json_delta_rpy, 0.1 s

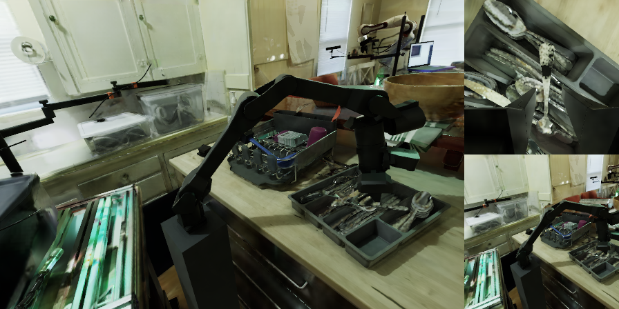R 366 -325 83, 7 -23 -97, -93 -37 1, 33. Camera -168 -459 442, 53 73 -43, 77 -63 -11

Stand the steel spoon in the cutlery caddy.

{"arm": {"position": {"x": 0.7, "y": -0.7, "z": -2.8}, "grip": 0.31}}
